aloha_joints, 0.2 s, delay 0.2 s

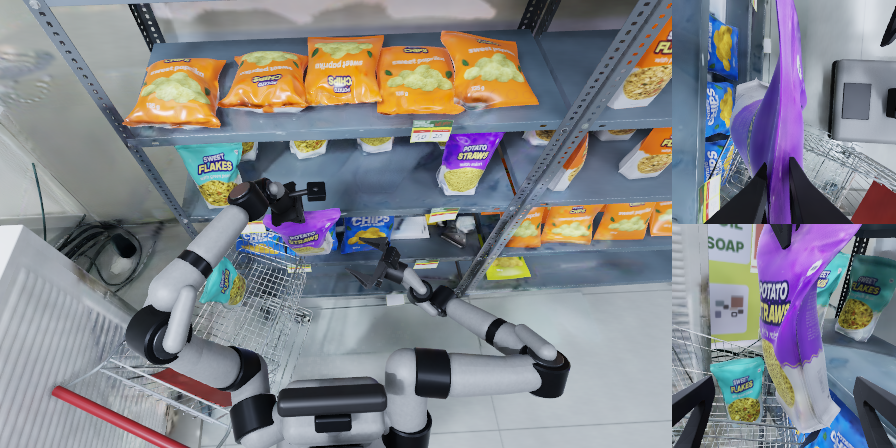R joints -53 86 -75 -129 56 -37 -21, 383 -82 173, 45 89 6, 88 -45 14, 89. L joints 7 153 64 -108 96 30 -70, 446 57 266, 6 -39 -92, -100 -5 -4, 10. Camera -93 -9 1124, 52 -2 -86, -6 -100 -1
[0.116, 2.678, 1.122, -1.891, 1.680, 0.516, -1.222, 0.11, -0.920, 1.508, -1.304, -2.250, 0.980, -0.640, -0.373, 0.99]

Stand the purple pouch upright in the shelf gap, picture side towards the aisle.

[0.110, 2.677, 1.123, -1.883, 1.690, 0.521, -1.231, 0.00, -0.936, 1.506, -1.311, -2.247, 0.993, -0.642, -0.351, 0.99]
